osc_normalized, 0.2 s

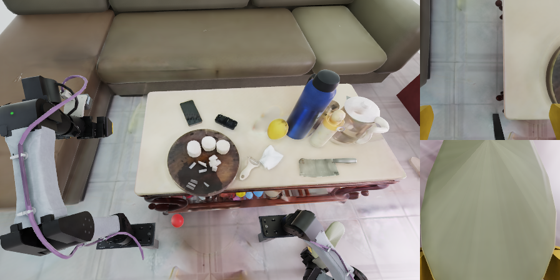R -108 -578 32, 53 -62 -58, -77 -64 -2, 77. L 280 357 763, 48 -1 -88, 0 -100 1, 93. Camera -107 -3 1290, 53 -3 -85, -6 -100 0

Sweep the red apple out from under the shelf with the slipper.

[0.000, 0.000, 0.000, 0.000, 0.006, 0.005, -1.00, 0.000, 0.000, 0.000, 0.000, 0.000, 0.000, -1.00]
